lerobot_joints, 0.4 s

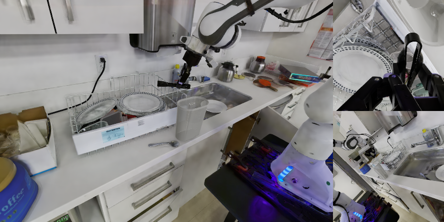R joints -14 -7 33 -136 21 145 -45, 516 197 270, 21 22 -95, -74 68 0, 32. Camera -17 697 564, 66 -54 -52, -60 -80 7
{"j1.pos": -14.1, "j2.pos": -6.8, "j3.pos": 32.8, "j4.pos": -136.2, "j5.pos": 20.7, "j6.pos": 145.4, "j7.pos": -45.2, "grip.pos": 38}

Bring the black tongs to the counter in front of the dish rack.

{"j1.pos": -10.7, "j2.pos": -5.7, "j3.pos": 35.9, "j4.pos": -135.2, "j5.pos": 21.1, "j6.pos": 145.5, "j7.pos": -46.9, "grip.pos": 0}
